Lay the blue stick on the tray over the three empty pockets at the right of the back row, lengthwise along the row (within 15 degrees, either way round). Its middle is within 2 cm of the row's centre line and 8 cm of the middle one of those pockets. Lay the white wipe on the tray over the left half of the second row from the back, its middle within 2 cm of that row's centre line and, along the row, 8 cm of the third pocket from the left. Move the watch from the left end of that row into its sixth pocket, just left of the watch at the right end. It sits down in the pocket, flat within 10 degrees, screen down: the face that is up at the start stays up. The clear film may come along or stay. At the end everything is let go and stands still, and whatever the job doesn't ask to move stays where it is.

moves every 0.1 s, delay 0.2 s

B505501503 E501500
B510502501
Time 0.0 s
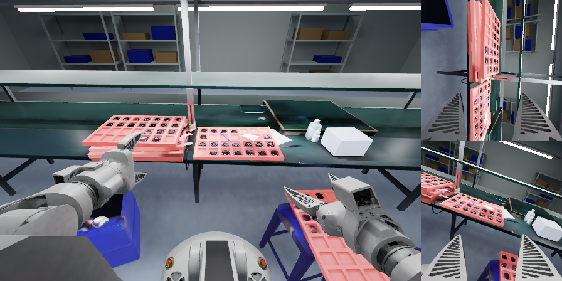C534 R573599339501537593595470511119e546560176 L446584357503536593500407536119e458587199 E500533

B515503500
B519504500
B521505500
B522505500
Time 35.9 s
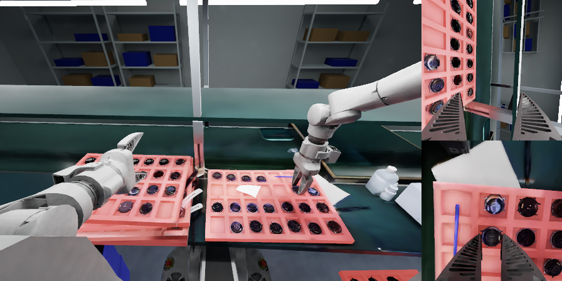C533 R592645371500600499506499400041e616511305 L446582356502536593499407536119e459585198 E500533

R500501503
R500503501
R499503500
R499502500
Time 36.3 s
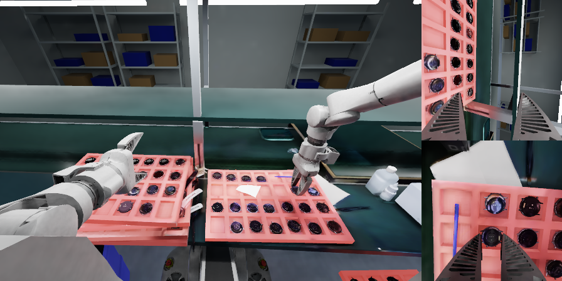C533 R592646371500600500506500400041e615510306 L446582356502536593499407536119e459585198 E500533

hold
R500500500
hold
R500499500
R500498500
R499497500
R499497500
R500498500
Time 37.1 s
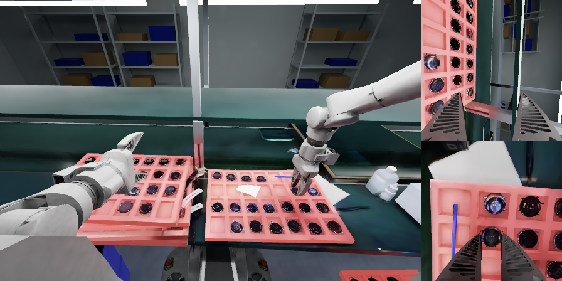C533 R592647371500600500506500400041e615511306 L446582356502536593499407536119e459585198 E500533

hold
R501499500500500500514
R501499500500500500505
hold
hold
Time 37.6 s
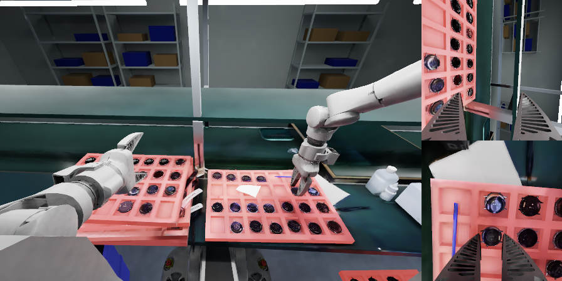C533 R591647371500600500507500400046e615510306 L446582356502536593499407536119e459585198 E500533

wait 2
R500497500
R500495500
R500492500500500500504
R501489500
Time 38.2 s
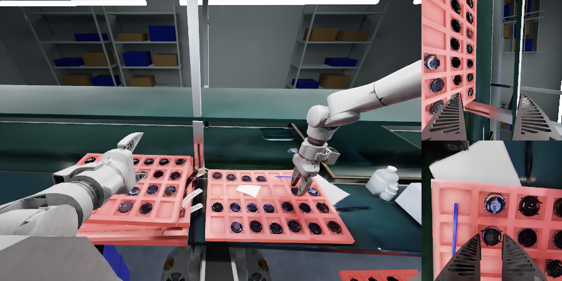C533 R591646371500600500506500400046e615510305 L446582356502536593499407536119e459585198 E500533

R501479500
R500469500
R499462493
R500460484
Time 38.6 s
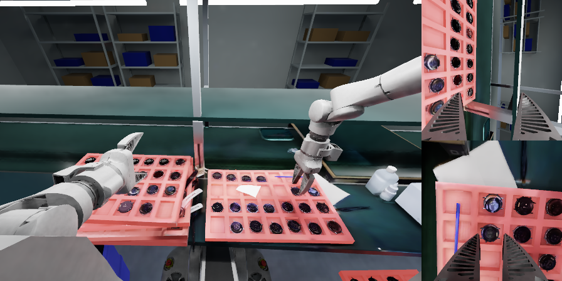C533 R592640370500600499506499400048e616506303 L446582356502536593499407536119e459585198 E500533

R500468485
R499476491
R499488497
R500495501
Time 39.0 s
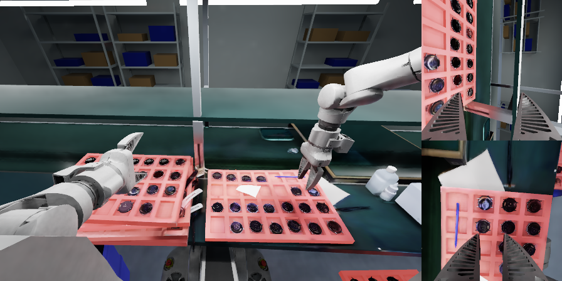C533 R592627364500600499506499400048e619498297 L446582356502536593499407536119e459585198 E500533

hold
hold
hold
hold
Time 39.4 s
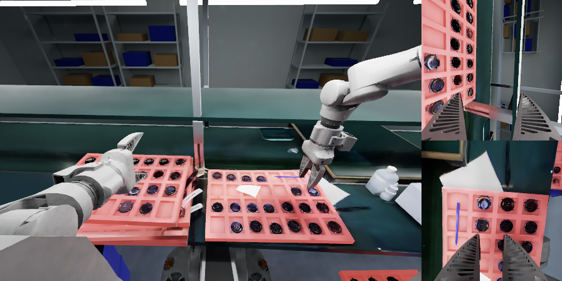C533 R591625363500600499506499400048e620496296 L446582356502536593499407536119e459585198 E500533

hold
hold
hold
hold
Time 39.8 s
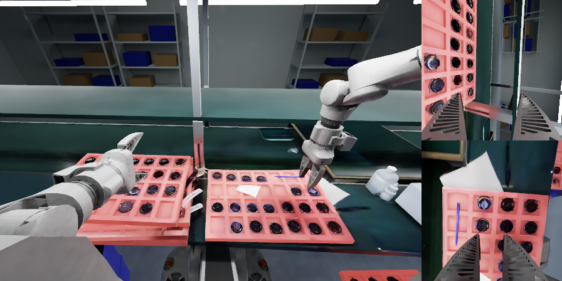C533 R592625363500600500506500400048e620496296 L446582356502536593499407536119e459585198 E500533

hold
hold
hold
hold
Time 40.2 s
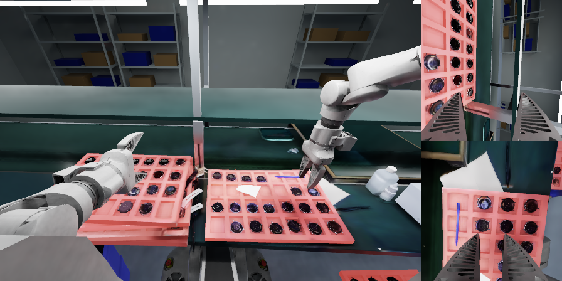C533 R592625363500600500506500400048e620496296 L446582356502536593499407536119e459585198 E500533

hold
hold
hold
hold
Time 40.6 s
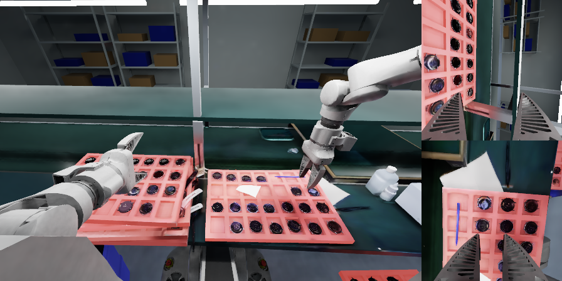C533 R592625363500600500506500400048e620496296 L446582356502536593499407536119e459585198 E500533

done
